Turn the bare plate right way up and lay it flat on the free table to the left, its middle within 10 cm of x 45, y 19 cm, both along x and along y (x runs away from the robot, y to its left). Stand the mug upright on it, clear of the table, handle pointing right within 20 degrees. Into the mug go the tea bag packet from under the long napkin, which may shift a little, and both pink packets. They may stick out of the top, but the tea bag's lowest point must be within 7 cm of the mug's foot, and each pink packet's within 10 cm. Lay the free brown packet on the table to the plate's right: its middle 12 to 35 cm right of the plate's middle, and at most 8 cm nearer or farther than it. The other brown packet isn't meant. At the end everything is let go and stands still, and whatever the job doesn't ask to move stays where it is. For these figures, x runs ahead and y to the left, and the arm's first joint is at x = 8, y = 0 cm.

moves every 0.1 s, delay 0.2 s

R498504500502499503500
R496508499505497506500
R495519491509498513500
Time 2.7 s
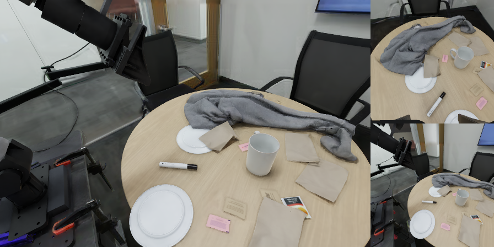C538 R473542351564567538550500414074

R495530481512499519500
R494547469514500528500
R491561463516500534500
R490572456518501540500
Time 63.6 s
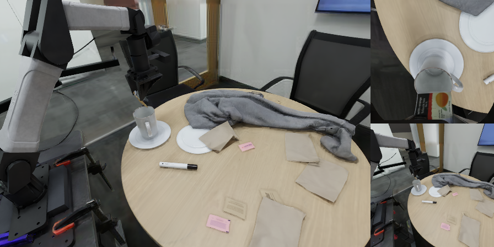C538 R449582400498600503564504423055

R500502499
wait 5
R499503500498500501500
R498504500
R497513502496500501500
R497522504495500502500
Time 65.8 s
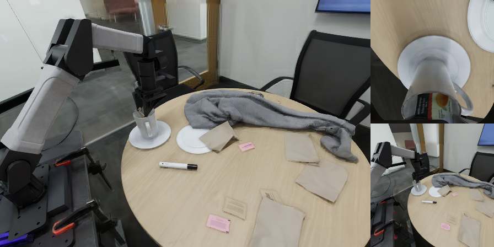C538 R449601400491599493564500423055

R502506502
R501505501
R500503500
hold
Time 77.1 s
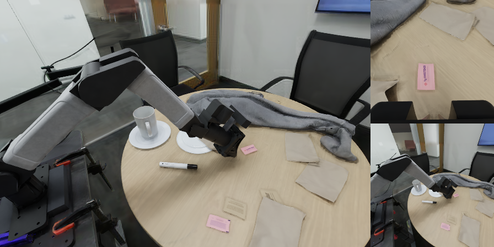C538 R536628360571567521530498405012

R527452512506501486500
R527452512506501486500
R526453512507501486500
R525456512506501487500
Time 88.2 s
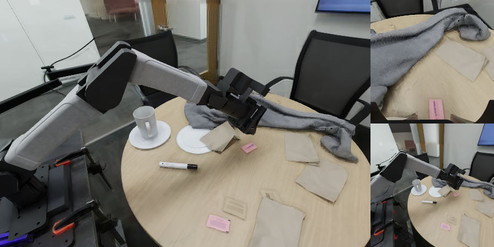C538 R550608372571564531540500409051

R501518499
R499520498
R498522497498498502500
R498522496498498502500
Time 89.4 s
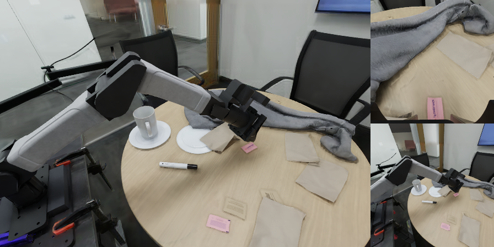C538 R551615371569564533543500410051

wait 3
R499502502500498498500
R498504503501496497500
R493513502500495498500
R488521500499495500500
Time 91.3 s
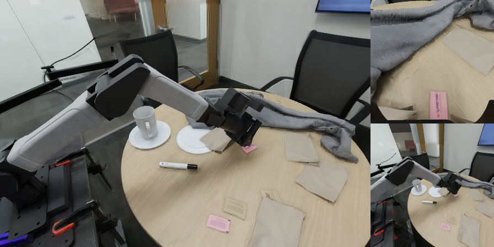C538 R548621372568563537548500412051

R501496500
R501496500
R501496500
R501497500
R501497500
R501497500
R501497500
R501497500
R501497500
R501497500
R501497500
R501497500
R501498500
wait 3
R502503499
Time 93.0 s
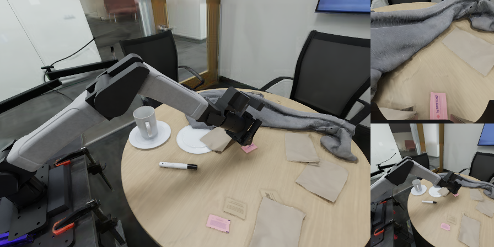C538 R548620372568563537548500412051

R504507498
R508514497500501500500
R511523496
R507534496
R498549496498501505500
R489556496498500507500
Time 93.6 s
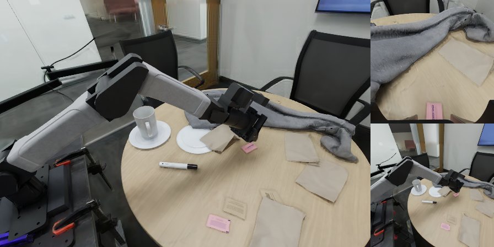C538 R554615372572558537547499412051

R487554498498500507500
R489545500498500505500
R492539501499500503500
R493534502
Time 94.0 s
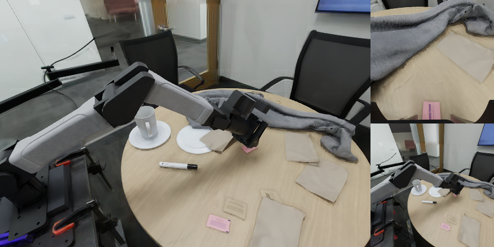C538 R554622371571561536546499411051

R493533502
R493532502499500503500
R492532502499500503500
R492532502499500504500
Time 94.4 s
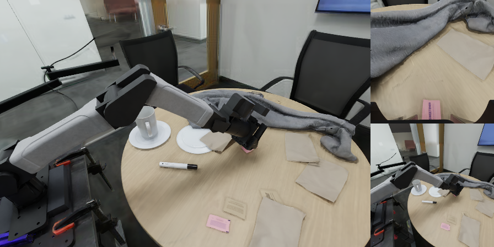C538 R554624371571561536546499411051

R491531501499500504500
R492530501499500504500
R491530501499500504500
R491528501499500504500
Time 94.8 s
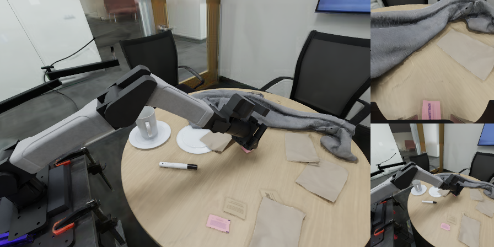C538 R554625371571560536546499411051

R492520501499500503500
R497508501
R499505500
R499505499
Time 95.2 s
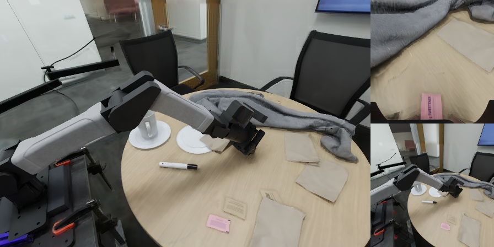C538 R552631370569563536546500411051

R499503499500500500495
R499502499499500501495
R498502500499500501495
R498502499499500501495
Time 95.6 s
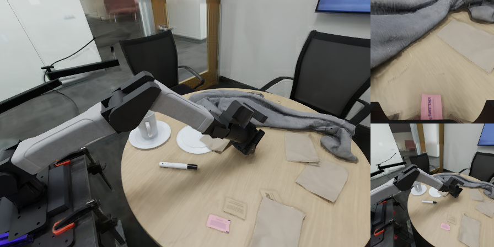C538 R553631370570562536546500411045

R498503499499500501495
R497503499499500501495
R497502499499500501495
R497503499499500501495
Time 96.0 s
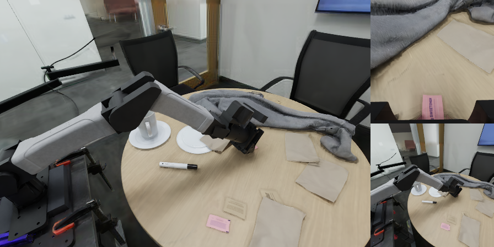C538 R553631370570562536546500411037

R497502499499500501495
R497502499499500501495
R497502499499500501495
R497503499499500501495
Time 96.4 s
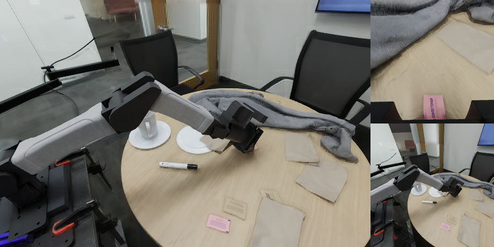C538 R553631370570562536546500411031

R497502499499500501495
R497503499499500502509
R497502499
R501493501500500500500
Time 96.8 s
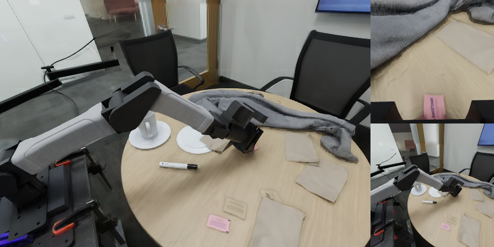C538 R553631370570562536546500411030

R505483503501500497500
R509473504502500495500
R512464505503500493500
R515455507503500492500
R518446508504500490500
R518446508504500490500
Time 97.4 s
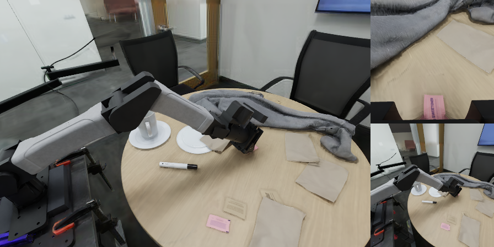C538 R553631370570562536546500411031

R518447508504500490500
R517452507504500491500
R515458507503500492500
R514460506503500492500
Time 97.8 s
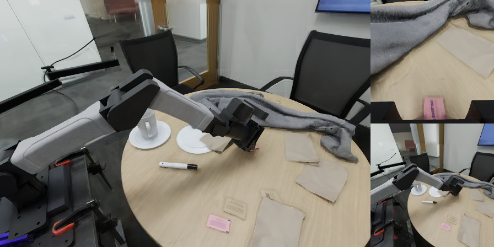C538 R554627371571560536546500411031

R514461506503500492500
R513463506503500493500
R511470505502500494500
R507483503502499496500
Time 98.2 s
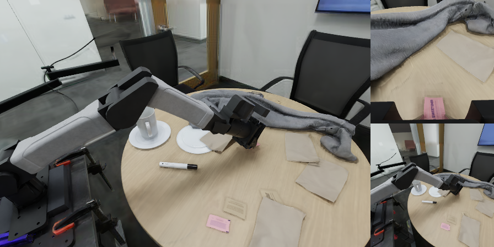C538 R555623371573558537546499411031

R503496502
R500504501
R499506499
R499506499
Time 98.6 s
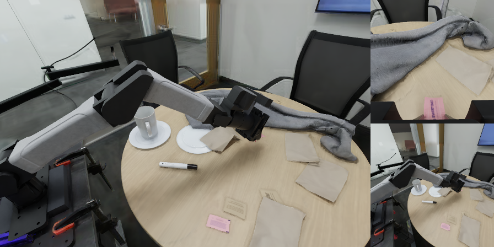C538 R558616372575554538546499411031

R499506499
R499506499
R499506499
R499506499
R499506499
R499506499
R499506499
R499506500
R498506500
R499505500
R499505500
R499504500
hold
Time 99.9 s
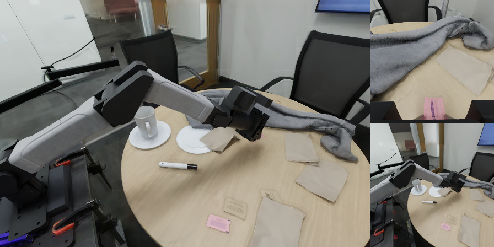C538 R558616372575553538546499411031

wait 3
R499479501500501499500
R499459503500501498500
R485451502498501502500
R471443503496501505500
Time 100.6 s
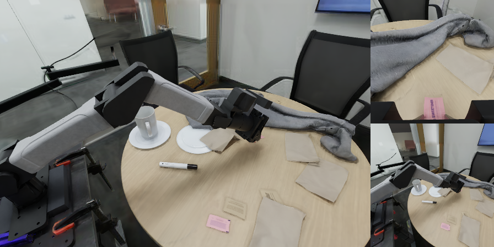C538 R558617372575554538546499411031

R448436507492500510500
R432436511490499514500
R413448513487499520500
R402462512485499524500
